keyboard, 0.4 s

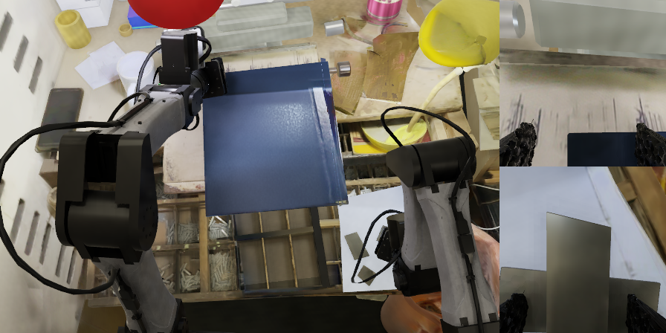R 267 1023 393, 18 79 59, 92 9 -39, 64. L -149 686 634, 7 61 79, 99 -14 2, 61. Camera 816, -7 86 51, 100 8 0

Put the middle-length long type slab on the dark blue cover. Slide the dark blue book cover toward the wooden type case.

R> x1 L> d17 r2 s1 x1
